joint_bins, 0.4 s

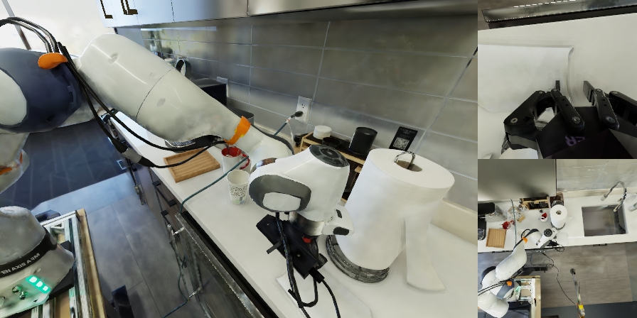R joints -29 41 -13 -86 12 127 -43, 553 -446 35, 0 2 -100, 7 100 2, 45. Camera 248 -578 551, 53 65 -54, 78 -62 1

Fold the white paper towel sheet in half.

128 131 128 128 129 131 128 131
